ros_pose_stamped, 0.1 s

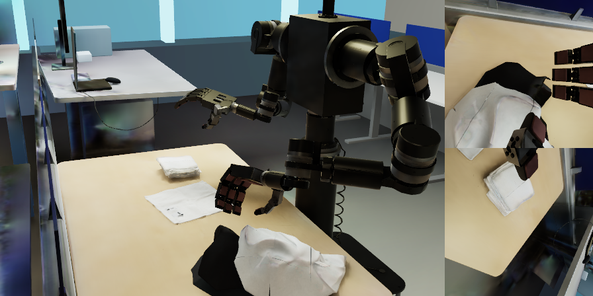R 351 -474 256, 93 2 -37, 1 -100 -1, 117, tips -37 84 167, 68 210 227, 65 238 202, 65 257 170. L 456 339 199, -48 -36 -80, -77 61 19, 68, tips -24 -97 159, -17 -167 177, -22 -191 154, -22 -209 125. Camera 1034 1673 948, -32 -88 -34, -94 34 0
right_pose: {position: {x: 0.3513, y: -0.4738, z: 0.2562}, orientation: {x: -0.826, y: -0.002, z: -0.563, w: 0.008}}
right_gripper: {position: 0.1170}
right_thumb: {thumb_x: -0.0373, thumb_y: 0.0844, thumb_z: 0.1669}
right_index: {index_x: 0.0682, index_y: 0.2103, index_z: 0.2269}
right_middle: {middle_x: 0.0650, middle_y: 0.2380, middle_z: 0.2021}
right_ring: {ring_x: 0.0649, ring_y: 0.2573, ring_z: 0.1698}
left_pose: {position: {x: 0.4556, y: 0.3388, z: 0.1987}, orientation: {x: 0.440, y: -0.841, z: 0.051, w: 0.310}}
left_gripper: {position: 0.0684}
left_thumb: {thumb_x: -0.0243, thumb_y: -0.0973, thumb_z: 0.1587}
left_index: {index_x: -0.0172, index_y: -0.1670, index_z: 0.1774}
left_middle: {middle_x: -0.0224, middle_y: -0.1905, middle_z: 0.1537}
left_ring: {ring_x: -0.0218, ring_y: -0.2086, ring_z: 0.1248}

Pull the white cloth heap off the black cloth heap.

right_index: {index_x: 0.0679, index_y: 0.2103, index_z: 0.2268}
right_middle: {middle_x: 0.0648, middle_y: 0.2380, middle_z: 0.2021}
right_ring: {ring_x: 0.0647, ring_y: 0.2572, ring_z: 0.1698}
left_pose: {position: {x: 0.4433, y: 0.3265, z: 0.1961}, orientation: {x: 0.431, y: -0.867, z: -0.036, w: 0.248}}
left_thumb: {thumb_x: -0.0238, thumb_y: -0.0975, thumb_z: 0.1586}
left_index: {index_x: -0.0166, index_y: -0.1676, index_z: 0.1779}
left_middle: {middle_x: -0.0221, middle_y: -0.1910, middle_z: 0.1540}
